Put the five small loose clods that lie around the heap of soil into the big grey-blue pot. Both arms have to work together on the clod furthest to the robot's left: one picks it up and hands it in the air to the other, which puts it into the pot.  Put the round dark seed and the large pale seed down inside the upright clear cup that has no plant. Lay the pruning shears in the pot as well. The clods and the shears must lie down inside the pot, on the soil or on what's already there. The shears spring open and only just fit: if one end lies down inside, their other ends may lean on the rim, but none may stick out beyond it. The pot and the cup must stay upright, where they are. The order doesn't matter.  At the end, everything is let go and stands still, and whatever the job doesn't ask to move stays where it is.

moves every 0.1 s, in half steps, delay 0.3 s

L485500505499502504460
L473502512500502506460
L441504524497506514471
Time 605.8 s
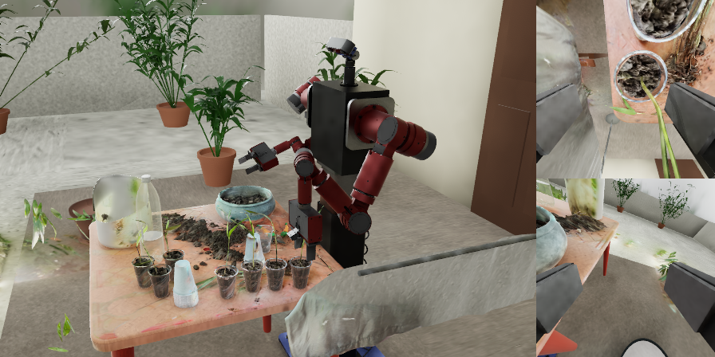C520 R471688801412536469458471586078e598656845 L528688589503600500466501594078e570666602

L412506535495508520490
L391506545496510524495
L377506550494512530500
L374506551494512530500
L376508552495512528500
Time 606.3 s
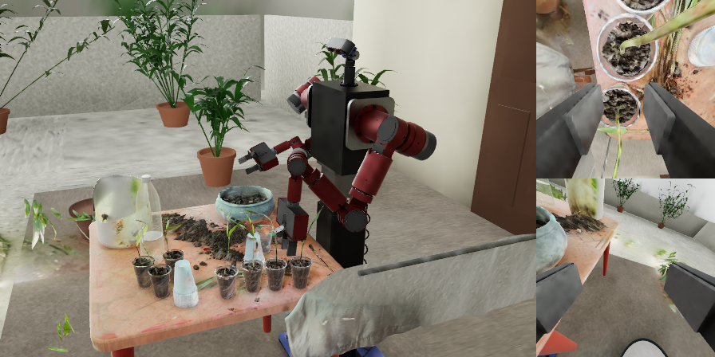C520 R471688801412536469458471586078e598656845 L512689594490599497470500595036e567665604

L376508552495512528500
L376506552494514530500
L374506551494512530500
L376508552495512528500
L384522548495512526500
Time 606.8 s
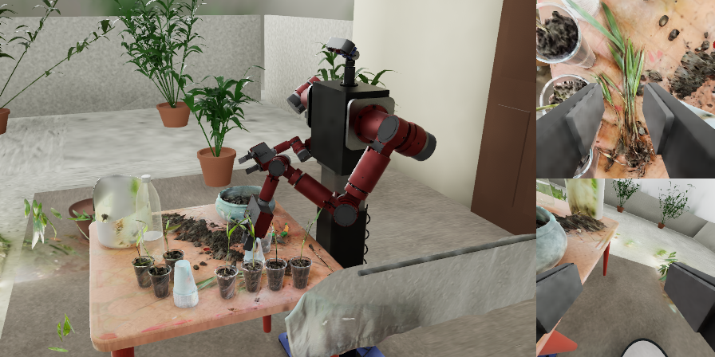C520 R471688801412536469458471586078e598656845 L477691608461592494481498598036e561662610

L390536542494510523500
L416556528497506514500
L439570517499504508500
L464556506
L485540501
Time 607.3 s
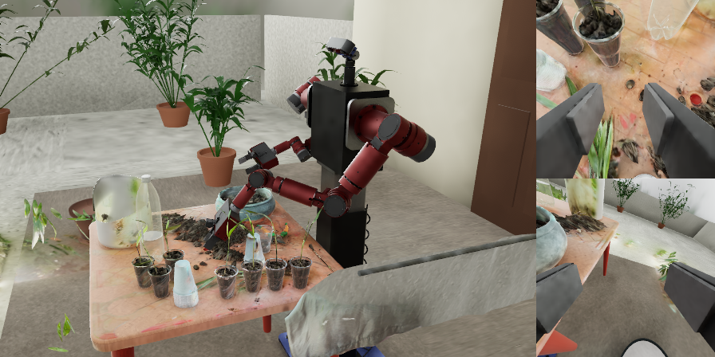C520 R471688801412536469458471586078e598656845 L445697619439579495492500600036e554657616

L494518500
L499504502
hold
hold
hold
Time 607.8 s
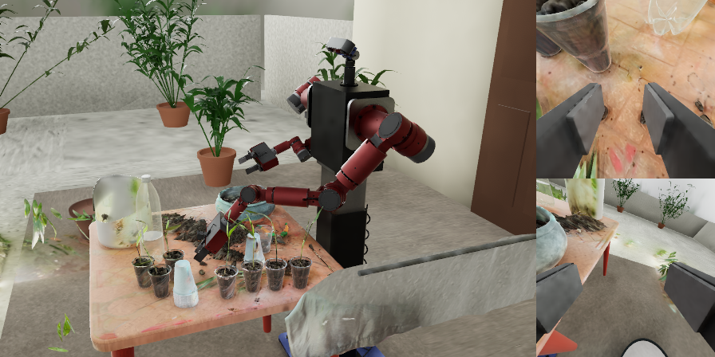C520 R471688801412536469458471586078e598656845 L438708620437578495493500600036e551653618

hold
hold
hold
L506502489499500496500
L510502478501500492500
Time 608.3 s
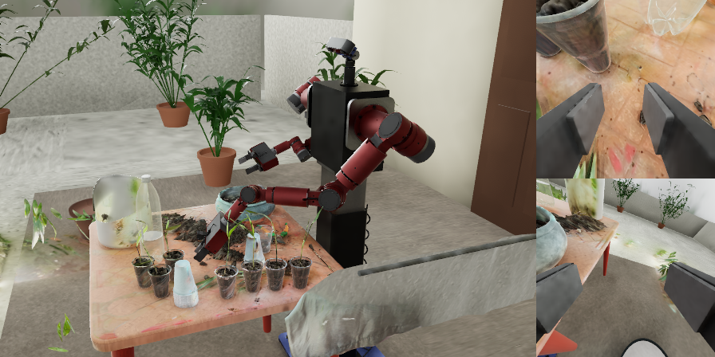C520 R471688801412536469458471586078e598656845 L438708621437578495493500600036e550653618

L518500460500500487500
L526502443502500484500
L519500452502500488500
L512498466501498492500
L506500483
L499498496
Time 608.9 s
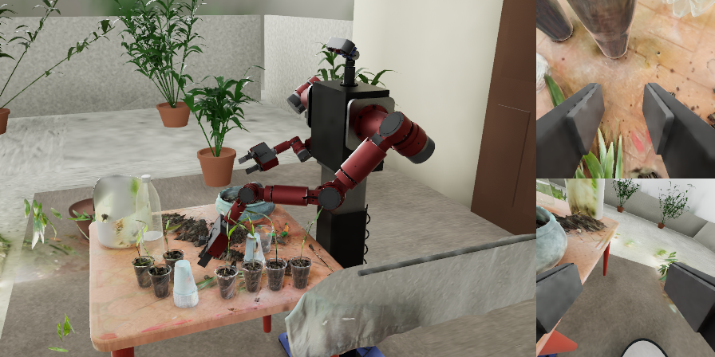C520 R471688801412536469458471586078e598656845 L443709612446584497493499600036e549650614

hold
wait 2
L504500495500490500494
L507500492500478500494
L513500488501460498500
L519498483501444496500
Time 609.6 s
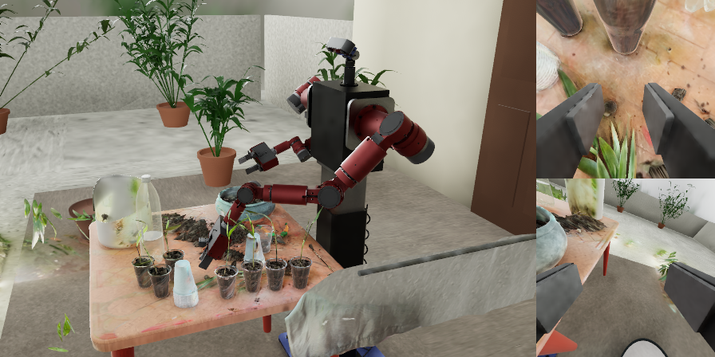C520 R471688801412536469458471586078e598656845 L444709609448585495490500600034e549649613

L513498492501456498500
L507498498500472500500
L503500497500486500500
hold
hold
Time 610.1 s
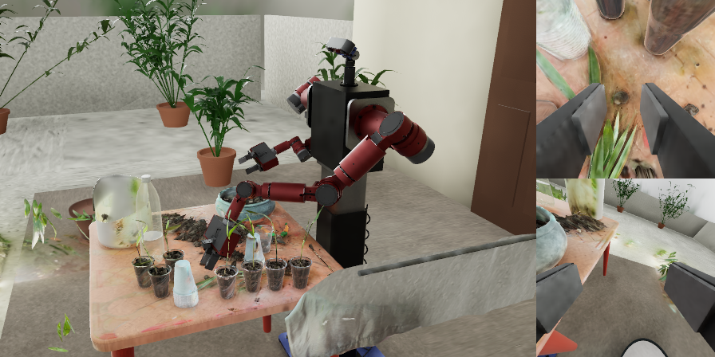C520 R471688801412536469458471586078e598656845 L448708605455586477454500589031e548649618

hold
L496516499
L491532495
L492534493
L492532493
L493526495
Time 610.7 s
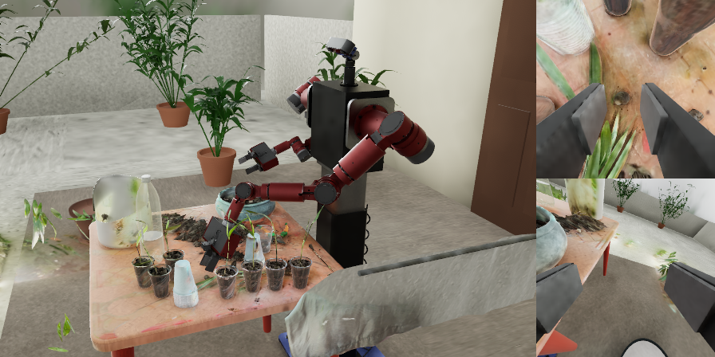C520 R471688801412536469458471586078e598656845 L447711604455586476451499587031e547647619

L495518496
L499508497
hold
hold
hold
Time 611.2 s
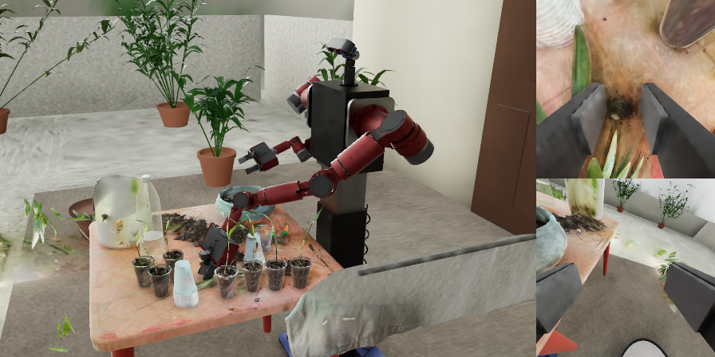C520 R471688801412536469458471586078e598656845 L446718603456586476451499587031e543642620

hold
L500502500
L500504500
hold
L499502502
L499502502498500499470
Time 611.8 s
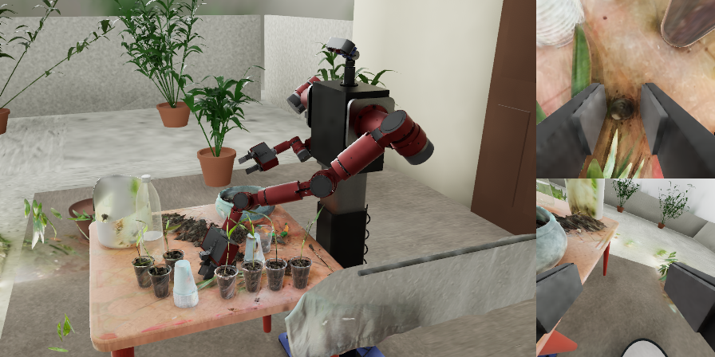C520 R471688801412536469458471586078e598656845 L446718603456586476451500587031e543642620

L500500500498500499470
L498500499500500500482
L500500500500500500482
L500500500500500500482
hold
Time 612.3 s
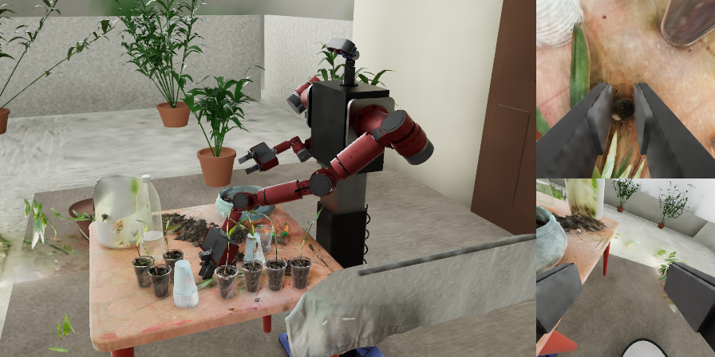C520 R471688801412536469458471586078e598656845 L446718603456586475451500587019e543641621

hold
hold
hold
hold
L499484502
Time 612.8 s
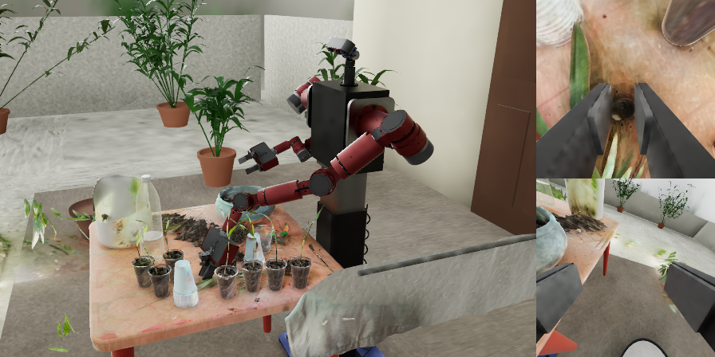C520 R471688801412536469458471586078e598656845 L446719603456586475451500587019e543642621

L501468503
L519442517501506496490
L536422532503512492490
L562428560504520489490
L582436580503526484490
L590448589506528483490
L592452589506530483490
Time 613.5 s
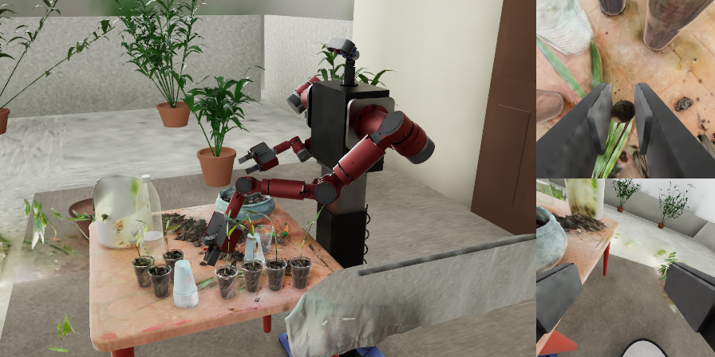C520 R471688801412536469458471586078e598656845 L452704608459589478457502590019e548649621

L591452591506530483490
L591452591507530481490
L591452591505530480490
L591452591504530482490
L574478579505526487490
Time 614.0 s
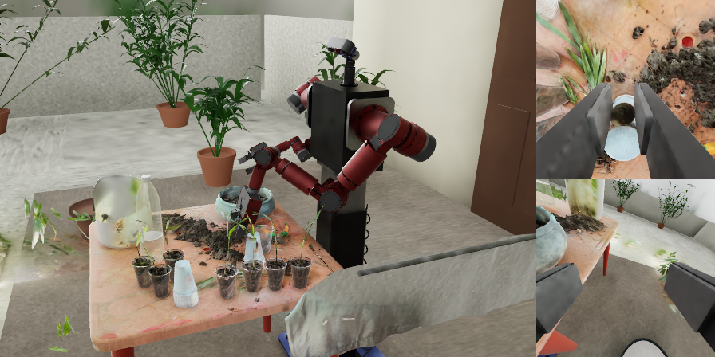C520 R471688801412536469458471586078e598656845 L477690631471595492484504599019e553658627

L559506567504522489490
L535550546503514491490
L514582528502508494490e529532485
L503596510499504496490e528532474
L492600497
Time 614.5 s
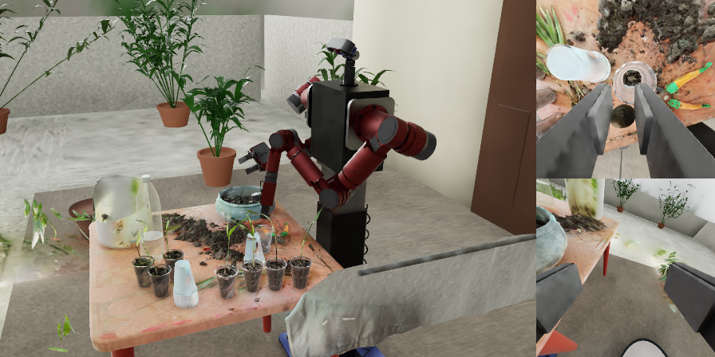C520 R471688801412536469458471586078e598656845 L496685651484599500507501600019e556660636

L494574498
L499546497
L501522498500500500514
L501506498500500500505
hold
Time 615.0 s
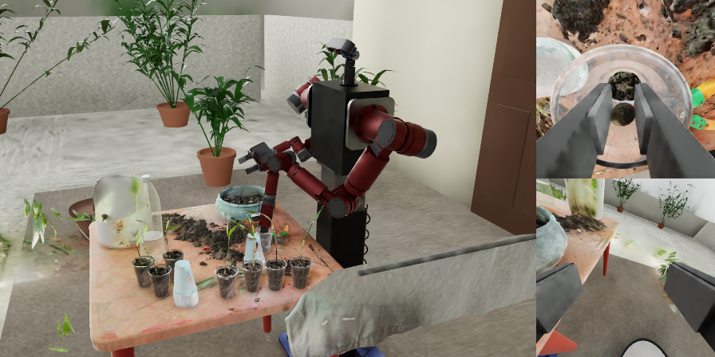C520 R471688801412536469458471586078e598656845 L495706654486599501510500600019e562666633

hold
hold
hold
L502486501
L504470499
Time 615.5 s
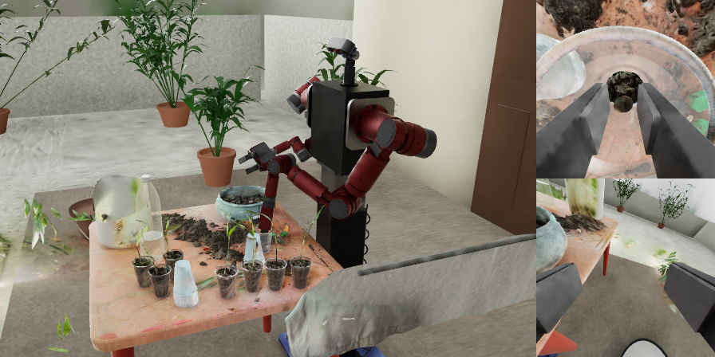C520 R471688801412536469458471586078e598656845 L495708654486599501510500600025e562666633

L505436498
L503406497
L477416488501500509513
L455438478504500514513
L424480463502500520500
L396512451502500524500
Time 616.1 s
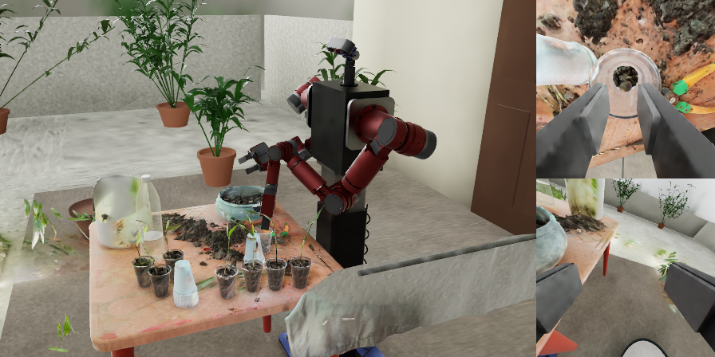C520 R471688801412536469458471586078e598656845 L496694653486599501510500599030e558663633

L389534442500498523500
L383542440502498526500
L383546440502500526500
L386546439500498523500
L400546448502498520500
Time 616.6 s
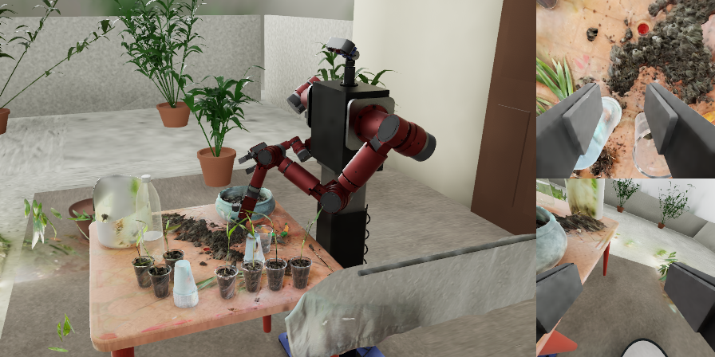C520 R471688801412536469458471586078e598656845 L471693642465594504511499599038e553658626

L413548457500498517500
L445540475500498511500
L474530489
L491516497
hold
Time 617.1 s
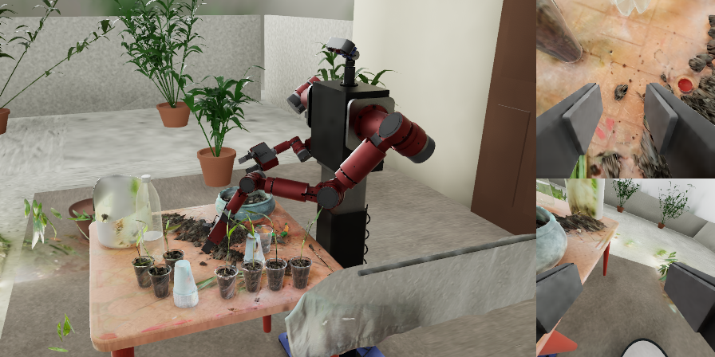C520 R471688801412536469458471586078e598656845 L444706630447584505510500600038e549652620

hold
hold
L496516501
L491534501
L491536501
L491534501
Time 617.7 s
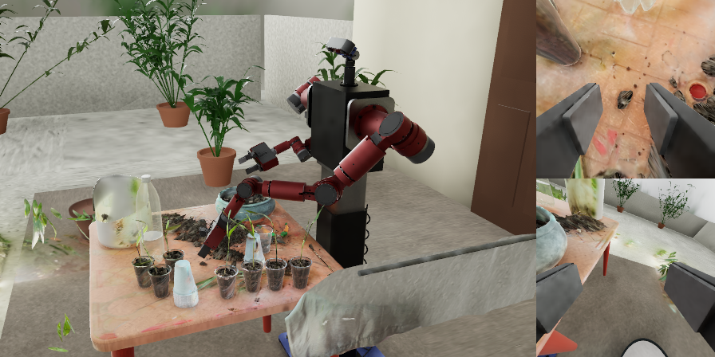C520 R471688801412536469458471586078e598656845 L442709629446584505510500600038e547649620

L491526501
L493516502
L497508501
hold
L500502500500502500462
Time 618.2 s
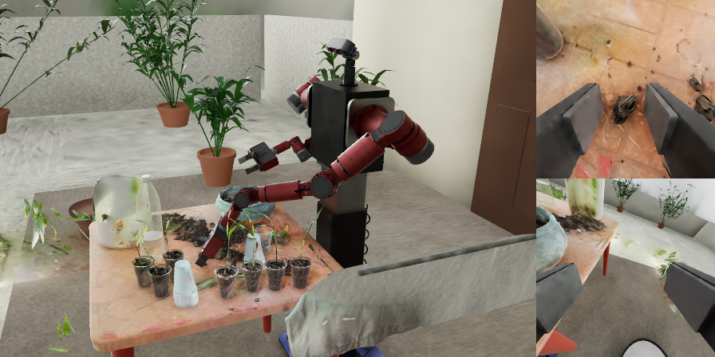C520 R471688801412536469458471586078e598656845 L439718629446584505510500600038e544644622

L498502499500502500462
L498500499500500500479
L500498500500500500484
L500500500500500500484
L501502498500500500484
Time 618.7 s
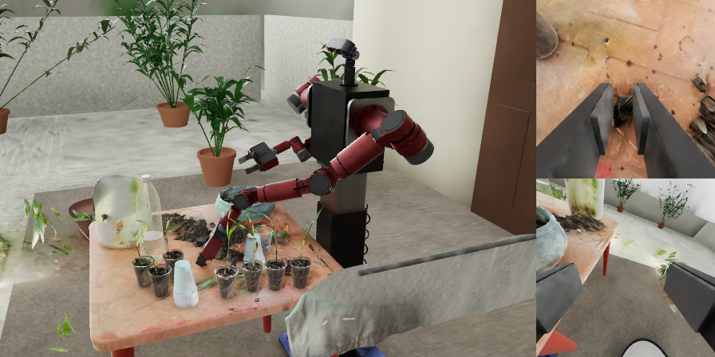C520 R471688801412536469458471586078e598656845 L439719629446584506511500599017e543642623

hold
hold
hold
hold
L499484502
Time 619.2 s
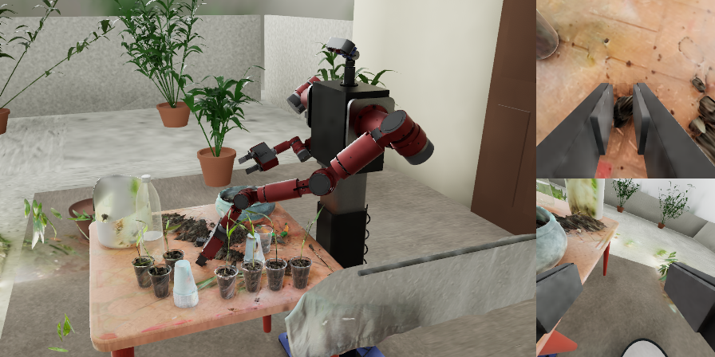C520 R471688801412536469458471586078e598656845 L439719629446584506511500599017e543642623

L501470503
L512454527501506503490
L521442550502514505490
L536452585504522506490
L546462611504528508490
L548468623506530508490
L551468622506532506486
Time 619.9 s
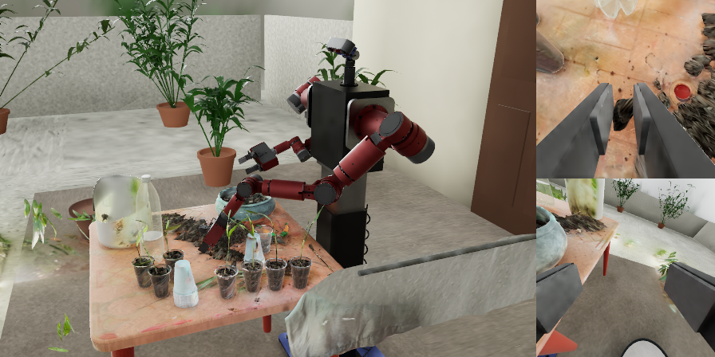C520 R471688801412536469458471586078e598656845 L442707638445583511518499598017e548650622

L553466622506532508486
L551466622506530508486
L551466622506532508490
L550464623506532508490
L551464622506530508490
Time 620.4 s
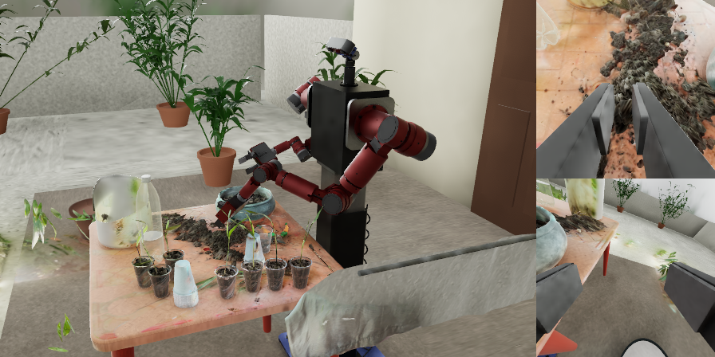C520 R471688801412536469458471586078e598656845 L455698669445578530545498589016e556661629

L551464622506532508490
L550466619504530506490
L547468614504528506490
L530496595504522506490
L514526575502516505490
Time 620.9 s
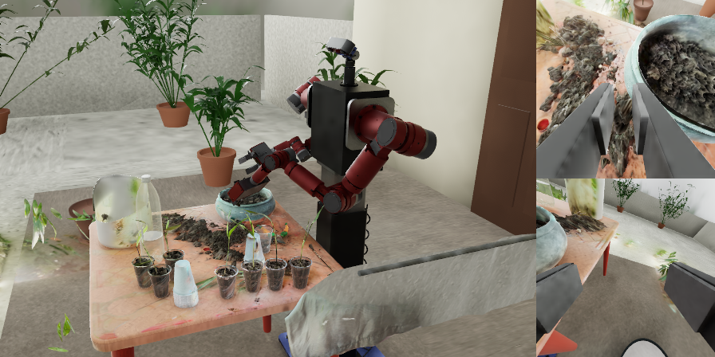C520 R471688801412536469458471586078e598656845 L468688701451572549570499572016e558663637

L499558552501508503490
L485578537
L488562521
L493538514
L497518508499500497514
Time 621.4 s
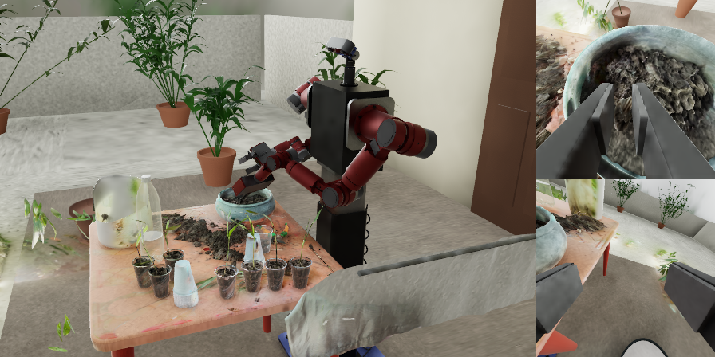C520 R471688801412536469458471586078e598656845 L472694722456569557579501561015e558661644

L499504502498500499513
L500498500500500500507
hold
hold
hold
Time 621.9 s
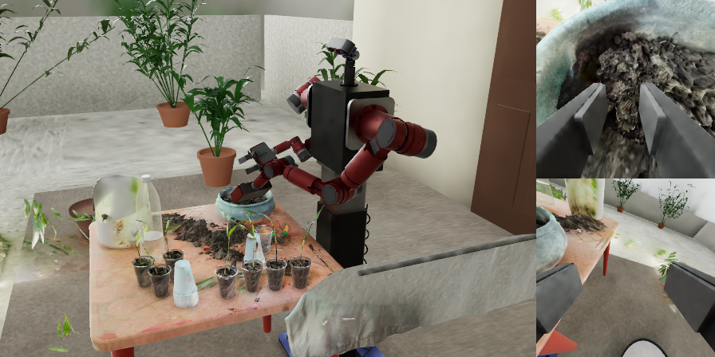C520 R471688801412536469458471586078e598656845 L471702724456570557580500561029e558660647

L501488496
L505474491
L510450478
L514432465500496500500
L499452442499486497500
L484478424498480495500
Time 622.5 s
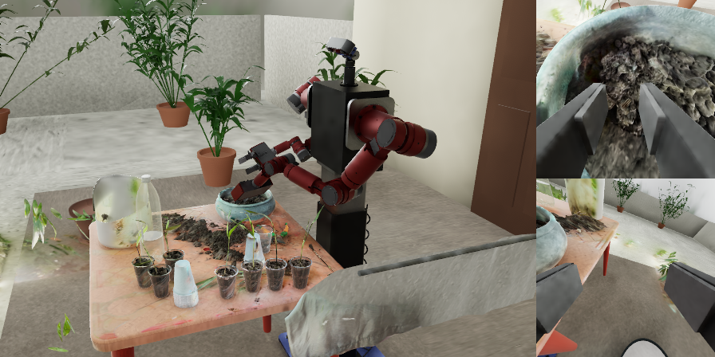C520 R471688801412536469458471586078e598656845 L472697723457570557580500561029e558661646

L464504403496470492500
L453522386495462490500
L452530382493462489500
L450530381493462489500
L451530379493460489500
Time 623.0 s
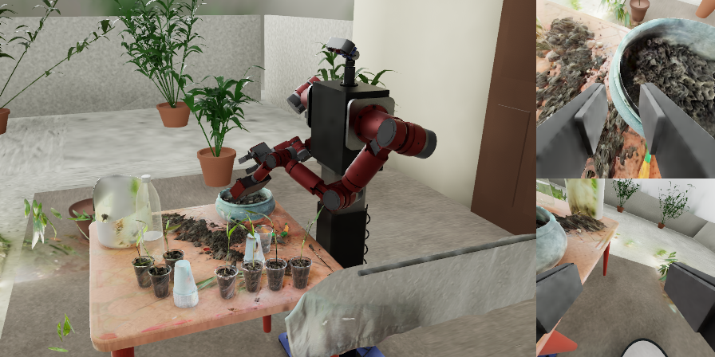C520 R471688801412536469458471586078e598656845 L468691703450573546566498575029e558662640

L451528379493460489500
L451528379493460489500
L449528378493460489500
L455530399495468490500
L461532418496474492500
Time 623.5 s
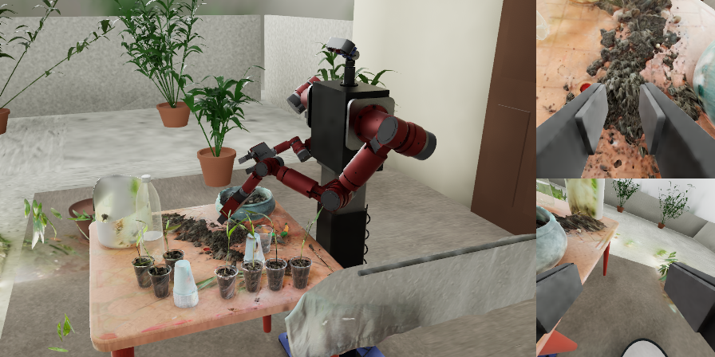C520 R471688801412536469458471586078e598656845 L455699671446581522534498594029e555659634

L474530453497484497500
L486526480499494497500
L496514494e491488490
hold
hold
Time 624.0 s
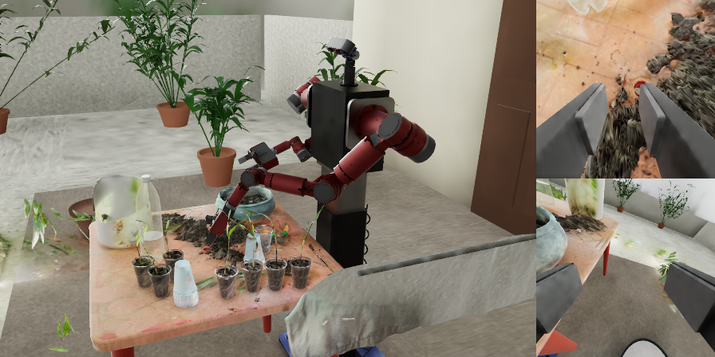C520 R471688801412536469458471586078e598656845 L445708650448585506511500599029e548651631

hold
hold
L492516504
L486532504
L488534504
L490534503
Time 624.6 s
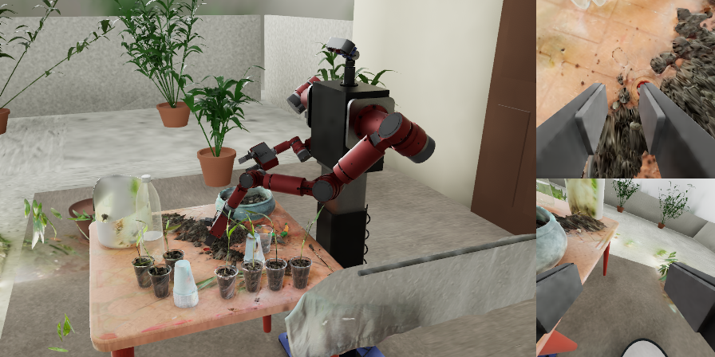C520 R471688801412536469458471586078e598656845 L444709650448585506510499599029e547649631

L493526502
L494518500
L496508501
hold
hold
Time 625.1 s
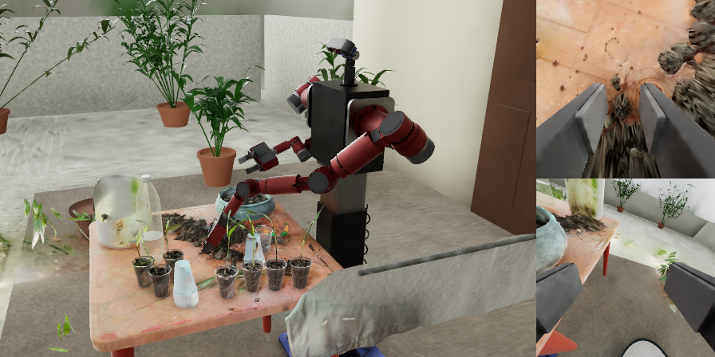C520 R471688801412536469458471586078e598656845 L442718650448585506510499599029e544644633

hold
L501502498
L503504497
L503504497
L503504499
L501502498497500501472
L501500498497500501472
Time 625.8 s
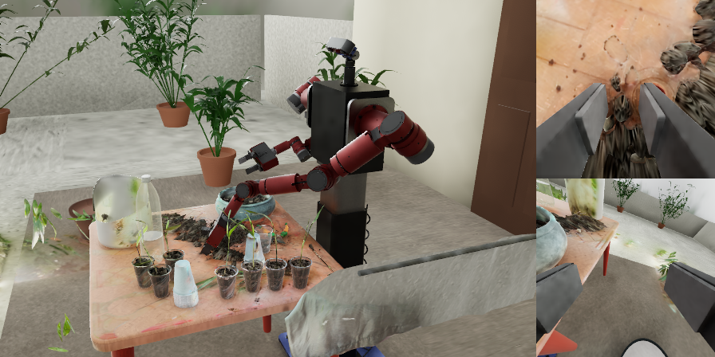C520 R471688801412536469458471586078e598656845 L442719650448586506510499599029e543642633

L500502500500500500488
L500502500500500500488
L500500500500500500488
hold
hold
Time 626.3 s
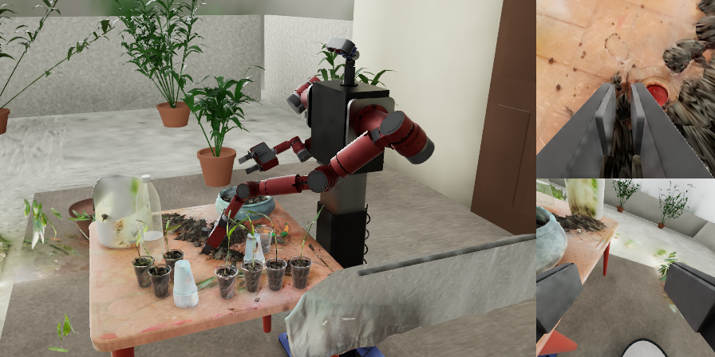C520 R471688801412536469458471586078e598656845 L442719650448585505510500600013e543643633

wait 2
L501484503
L503470503500502500490
L515452531501512503490
L525438555504520506490
L540442586507528509490
L552450605507536511490
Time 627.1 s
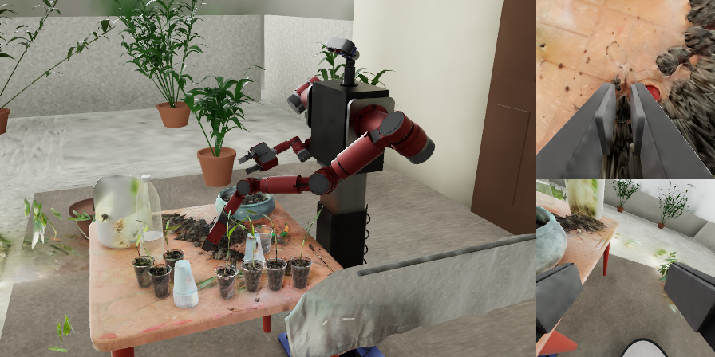C520 R471688801412536469458471586078e598656845 L442714652448585506512500599013e545646633

L557454615507538511490
L557456615507538511490e523528500
L557456615507540511490e515518499
L557456611507540511490
L557456615507538511490
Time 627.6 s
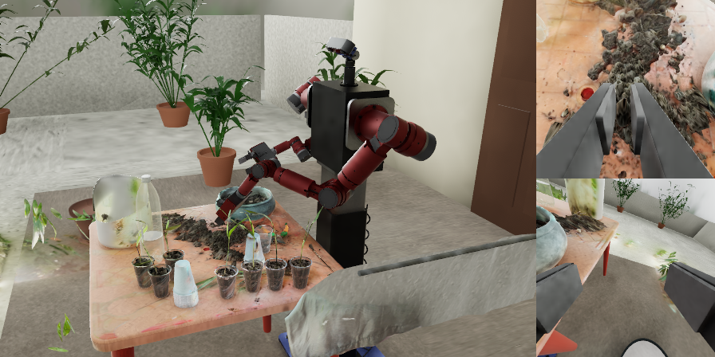C520 R471688801412536469458471586078e598656845 L454699677446580527542498591013e554658634

L556456617507540511490
L543482608507534509490
L530508597506528508490
L512544576502518505490e508500543
L495568557501510503490e508496543
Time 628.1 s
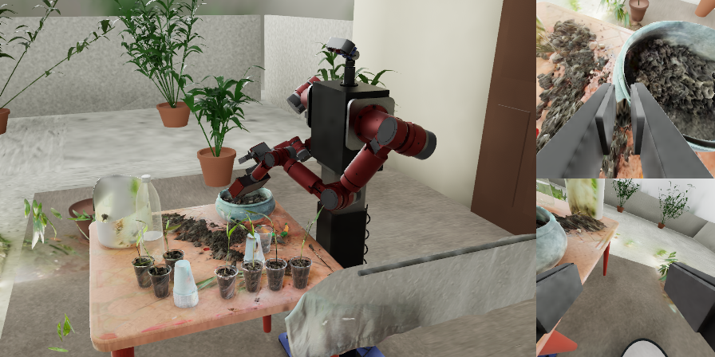C520 R471688801412536469458471586078e598656845 L469688707452572550572499570013e556661638

L495558539
L494538517
L495518507500500500514
L499504502500500500510
hold
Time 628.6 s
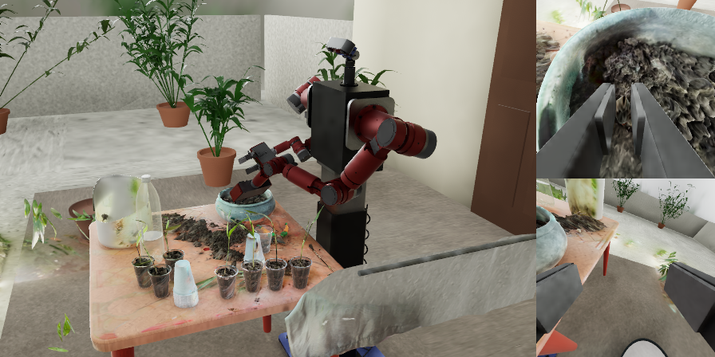C520 R471688801412536469458471586078e598656845 L470700723456569557580500560014e557660645

hold
hold
hold
hold
L504486495
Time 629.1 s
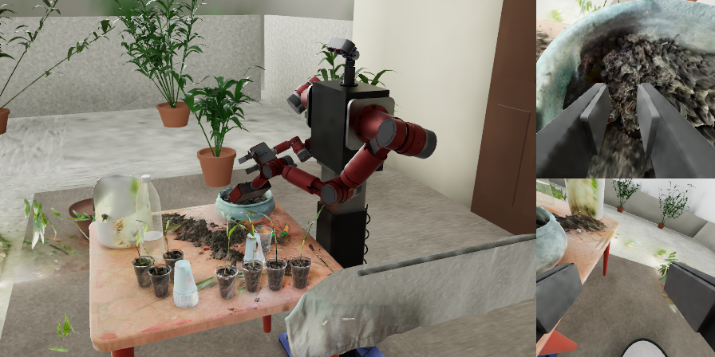C520 R471688801412536469458471586078e598656845 L470701723456569557580500560024e557660646

L507472492
L510450478501496498500
L513432464499494497500
L500454441499484497506
L483478422498472495506
L470508398495460490500
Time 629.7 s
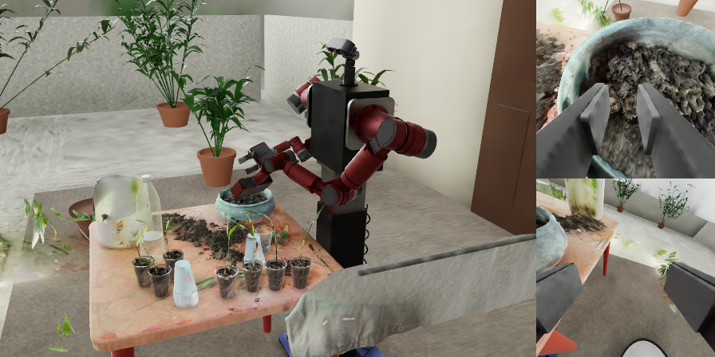C520 R471688801412536469458471586078e598656845 L472693720456570557579499562024e558661644

L460524384496452488500
L457532379495448485500
L456532377495448485500
L456530377495448485500
L456530377495448485500
